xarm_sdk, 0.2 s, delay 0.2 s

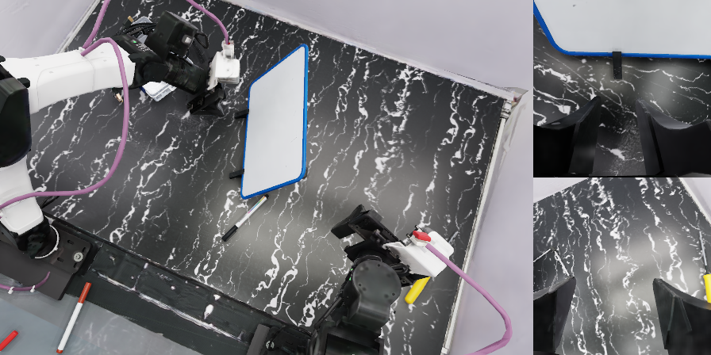R 265 -313 193, 92 -20 -33, -28 -93 -23, 88. L 432 87 68, 26 -69 -67, -93 -37 2, 41. Camera 84 -164 822, 28 11 -95, 39 -92 1
right.set_servo_cartesian([265.2, -312.6, 193.3, -145.0, -66.1, -49.4])
right.set_gripper_position(850)
left.set_servo_cartesian([432.4, 86.7, 67.9, 178.0, -47.7, -66.6])
left.set_gripper_position(392)

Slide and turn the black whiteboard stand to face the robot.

right.set_servo_cartesian([265.2, -312.6, 193.4, -145.0, -66.1, -49.5])
left.set_servo_cartesian([432.2, 78.4, 77.7, 178.2, -49.2, -68.9])
left.set_gripper_position(383)
